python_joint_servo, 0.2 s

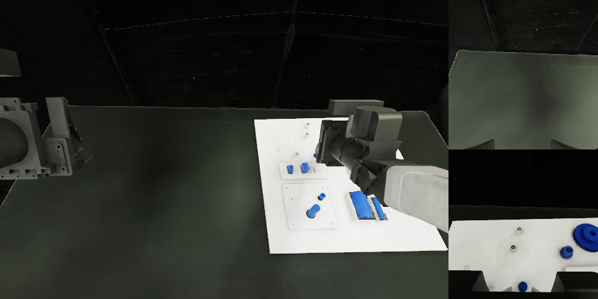R joints -1 102 55 11 0 0, 454 -257 53, 80 -1 -60, -1 -100 0, 25. L joints 1 71 72 -42 1 0, 330 253 234, 75 0 -67, 1 -100 1, 73. Camera 136 -12 539, 56 1 -83, 0 -100 -2
right.servo_j([-0.016, 1.787, 0.953, 0.191, -0.003, 0.000])
right.gripper.move(0.025)
left.servo_j([0.015, 1.240, 1.250, -0.741, 0.013, -0.004])
left.gripper.move(0.073)

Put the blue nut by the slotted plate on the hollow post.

right.servo_j([-0.016, 1.807, 0.972, 0.192, -0.003, 0.000])
right.gripper.move(0.026)
